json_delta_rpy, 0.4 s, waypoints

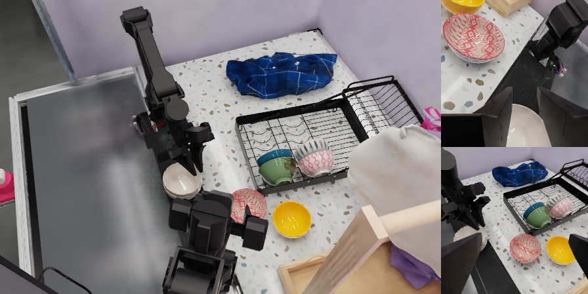R 35 -253 357, 50 70 -51, 82 -57 1, 83. L 33 -33 149, 11 -82 -57, -79 -42 45, 23. Camera -89 -564 1065, 19 53 -83, 94 -34 0

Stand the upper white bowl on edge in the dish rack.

{"right": {"position": {"x": 0.0, "y": 0.1, "z": -0.1}}, "left": {"position": {"x": -60.8, "y": 32.3, "z": -19.0}, "rotation": {"roll": 1.1, "pitch": -20.5, "yaw": -21.4}}}
